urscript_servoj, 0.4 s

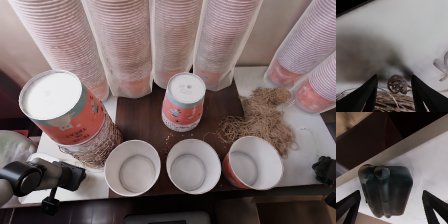R joints -42 66 -82 -51 -68 -19 4, 296 -584 24, 28 -18 -94, 56 83 1, 78. L joints -34 68 -64 -98 -113 -38 -5, 346 314 13, 19 -7 -98, 35 94 0, 42. Camera 223 28 693, 46 -6 -88, -7 -100 4
servoj([-0.7341, 1.1541, -1.4230, -0.8917, -1.1937, -0.3336, 0.0695]) # right
rq_move(33) # right
servoj([-0.5875, 1.1901, -1.1092, -1.7030, -1.9685, -0.6679, -0.0893]) # left
rq_move(136) # left

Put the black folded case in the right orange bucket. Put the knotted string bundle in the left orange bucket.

servoj([-0.7013, 1.1532, -1.3779, -0.8888, -1.2135, -0.3433, 0.0540]) # right
rq_move(128) # right
servoj([-0.5860, 1.1831, -1.1053, -1.6956, -1.9710, -0.6686, -0.0879]) # left
rq_move(206) # left
